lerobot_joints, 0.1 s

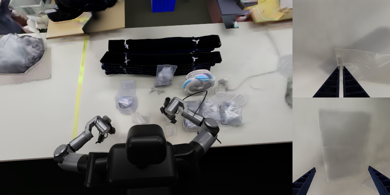R joints -45 -54 52 -100 -63 80 12, 328 -215 21, 1 0 -100, -78 -62 -1, 102. L joints -15 61 -33 -122 50 82 -108, 253 264 17, 0 0 -100, 52 85 0, 8. Camera 20 -28 1292, 37 -2 -93, -6 -100 -1
{"right_j1.pos": -45.2, "right_j2.pos": -54.3, "right_j3.pos": 51.7, "right_j4.pos": -100.5, "right_j5.pos": -62.9, "right_j6.pos": 79.8, "right_j7.pos": 12.0, "right_grip.pos": 99, "left_j1.pos": -14.6, "left_j2.pos": 61.3, "left_j3.pos": -33.4, "left_j4.pos": -121.8, "left_j5.pos": 50.4, "left_j6.pos": 81.6, "left_j7.pos": -107.8, "left_grip.pos": 8}

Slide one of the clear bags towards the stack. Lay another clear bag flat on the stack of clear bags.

{"right_j1.pos": -44.6, "right_j2.pos": -53.6, "right_j3.pos": 52.2, "right_j4.pos": -99.3, "right_j5.pos": -62.3, "right_j6.pos": 78.8, "right_j7.pos": 11.4, "right_grip.pos": 100, "left_j1.pos": -14.6, "left_j2.pos": 61.3, "left_j3.pos": -33.4, "left_j4.pos": -121.8, "left_j5.pos": 50.4, "left_j6.pos": 81.6, "left_j7.pos": -107.8, "left_grip.pos": 0}
